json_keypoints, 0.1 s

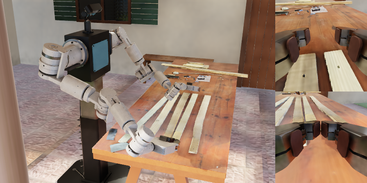R 638 -211 43, 23 91 -34, 97 -26 -3, 18. L 578 736 40, 11 93 -35, 99 -13 -3, 76. Camera 945 -1676 888, -32 88 -34, 94 34 0
{"right": {"points": [610.0, -320.5, 84.6, 619.7, -206.5, 44.0, 656.1, -216.2, 42.9]}, "left": {"points": [565.2, 624.1, 81.1, 625.8, 729.9, 38.0, 530.5, 742.0, 41.1]}}

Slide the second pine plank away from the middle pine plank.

{"right": {"points": [610.2, -320.5, 84.7, 618.7, -206.2, 44.1, 656.9, -216.3, 43.0]}, "left": {"points": [565.1, 624.2, 81.3, 627.2, 729.6, 38.0, 529.1, 742.2, 41.1]}}
